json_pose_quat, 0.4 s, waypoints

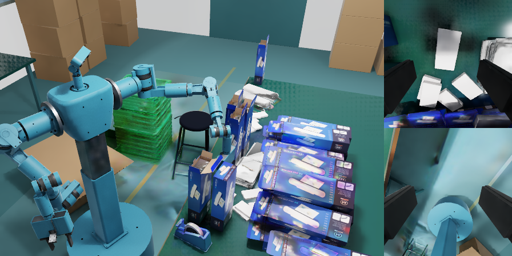R 381 -410 238, 23 0 -97, -63 -76 -15, 72. L 546 486 156, 0 0 -100, -21 98 0, 71. Base. Head 41 39. Camera 1402 -683 1454, -57 60 -56, 72 69 0
{"right": {"position": [0.381, -0.410, 0.238], "rotation": [0.041, -0.932, 0.344, -0.109], "gripper": 0.072}, "left": {"position": [0.546, 0.486, 0.156], "rotation": [0.001, -0.104, 0.995, -0.002], "gripper": 0.071}, "base": [0.000, 0.000, 0.000], "head": [0.722, 0.682]}

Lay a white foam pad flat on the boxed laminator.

{"right": {"rotation": [0.041, -0.932, 0.343, -0.108]}, "left": {"position": [0.527, 0.485, 0.055], "rotation": [0.002, -0.038, 0.999, -0.006], "gripper": 0.072}, "head": [0.721, 0.683]}
